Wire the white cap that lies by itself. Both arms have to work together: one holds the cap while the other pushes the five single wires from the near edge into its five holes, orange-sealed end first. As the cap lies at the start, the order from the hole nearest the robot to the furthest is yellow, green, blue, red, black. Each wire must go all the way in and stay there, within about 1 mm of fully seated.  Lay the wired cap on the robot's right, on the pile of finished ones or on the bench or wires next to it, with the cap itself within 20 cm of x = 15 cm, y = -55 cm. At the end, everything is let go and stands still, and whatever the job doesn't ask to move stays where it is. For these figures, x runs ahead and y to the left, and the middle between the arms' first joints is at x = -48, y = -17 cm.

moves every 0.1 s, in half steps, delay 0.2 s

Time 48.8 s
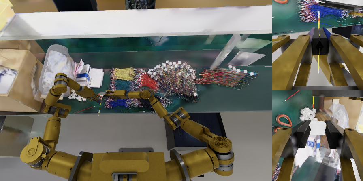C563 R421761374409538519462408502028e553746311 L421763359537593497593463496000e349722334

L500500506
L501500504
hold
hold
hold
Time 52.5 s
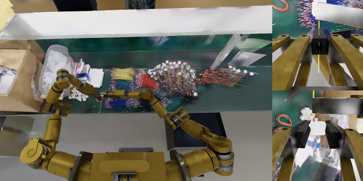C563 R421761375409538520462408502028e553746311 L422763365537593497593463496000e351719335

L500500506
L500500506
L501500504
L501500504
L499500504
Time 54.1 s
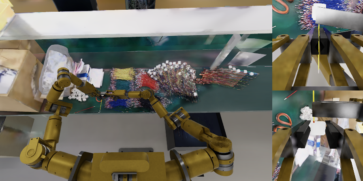C563 R421761375410538520462408502028e553746311 L422763367537593497593463496005e352718336

hold
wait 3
L487468492
L472436486
L482452496
L494482502
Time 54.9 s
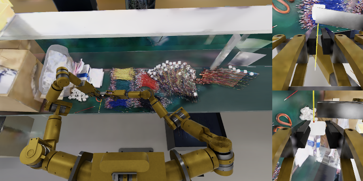C563 R421761375409538520462408502028e553746311 L420759367537593497593463496008e352717336

hold
hold
R511498507e506500506
R537494523e525504517
R574488545e550506530
R611480562504502499490e577508542
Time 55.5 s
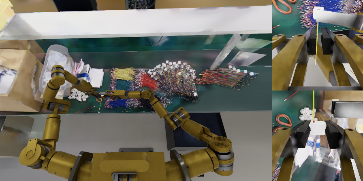C563 R422761375409537519462407502028e556747312 L419754367537593498593463495008e351714337

R641472567505504496490e603506548
R661466560508502493490e620500550
R675462545511498490490e632490548
R683464525511496488490e642482541
R683468504511494484490e646472531
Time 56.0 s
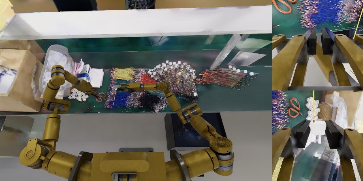C563 R453753386410539519460408499028e578747321 L419754367537593498593463495008e351714337

R676478483512492479490e640464523
R662484469511492477490e630458511
R645494460509492476490e615456504
R622500461508492478490e596460497
R591504469507496483490e572468495
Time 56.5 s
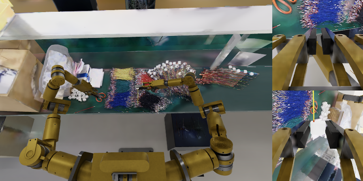C563 R496746380415551515447416487029e611740327 L419754367537593498593463495008e351714337

R555504482503498489490e542480494
R523502494e516490499
R504498501
hold
hold
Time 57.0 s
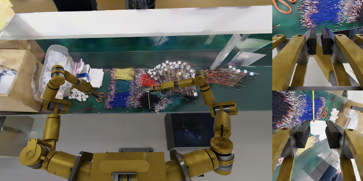C563 R512746374421559514439422483029e624734327 L419754367537593498593463495008e351713337

hold
L506502498e503500501
L518506492494498502500e511496503
L536512482489494504500e523490507
L554520471485492505500e535486509
L566526463480490509500e544482511
L574532456477484512500e557476513
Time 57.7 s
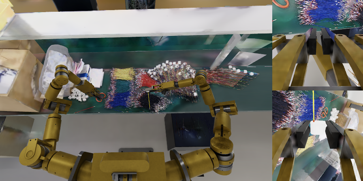C563 R512746374421559514439422483029e624734327 L423756364535593494594465501008e354712338

L580536450476480516500e565474512
L584540442475478519500e573470509
L584544442476472523500e580468507
L578550444479468526500e585468501
L575554445482464529500e587466496
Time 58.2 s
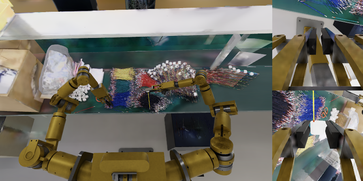C563 R512746374421559514439422483029e624734327 L444766351526594478594481527008e369706340

L568558452485458530500e592464490
L563558462491454530500e592464484
L557558475496452533500e594466479
L551556487502450531500e594468473
L549554501507448527500e587470469
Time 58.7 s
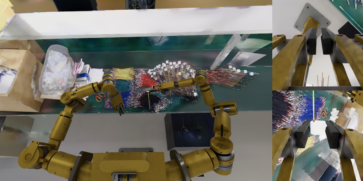C563 R512746374421559514439422483029e624734327 L462780339511595472576510564008e391698338

L543548515512450523500e579474465
L541542526517450520500e574478463
L536534532518454515500e566480463
L532526540518458511500e561484463
L531518542520462508500e554486465
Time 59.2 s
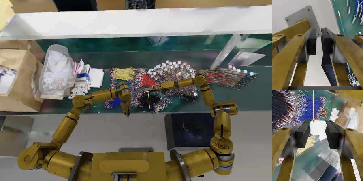C563 R512746374421559514439422483029e624734327 L474793342502599483533516593008e412691330

L528510539518470504500e544490468
L524506534516476503500e535494473
L516502528511482503500e527498478
L511502515506490500500e515498489
L506500504e503496497
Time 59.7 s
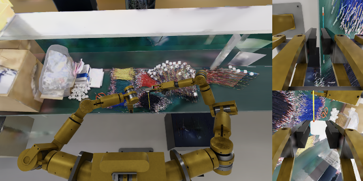C563 R512746374421559514439422483029e624734327 L481797351499600498502502600008e423688323

hold
hold
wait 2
L493516504e495500504
L477546506e484502514
L468554506e479502518
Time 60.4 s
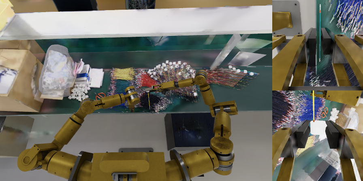C563 R512746374421559514439422483029e624734327 L482798353500600500499500600008e425688322

L476528504e487502511
L492506503
hold
hold
hold
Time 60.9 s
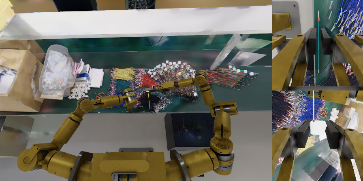C563 R512746374421559514439422483029e624734327 L478805354500600500499500600008e422688324

hold
L499502498
L497504497
L497504497
hold
L498504501
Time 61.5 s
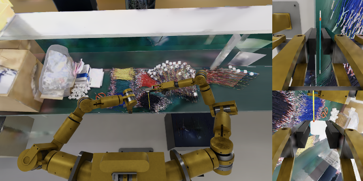C563 R512746374421559514439422483029e624734327 L478805353500600500499500600008e422688324

L500506500e508492493
Le510488492
L499500503
L499504503
L498504501
